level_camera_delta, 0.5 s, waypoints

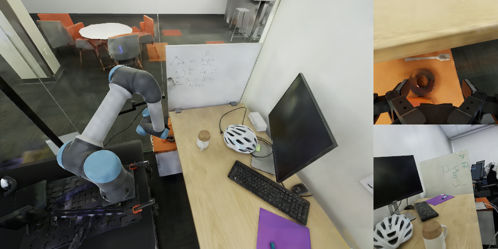R -104 1000 808, 50 87 3, 2 2 -100, 85. Camera 913, 4 74 68, 100 -5 0

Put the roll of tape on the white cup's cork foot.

R485573536500488480501
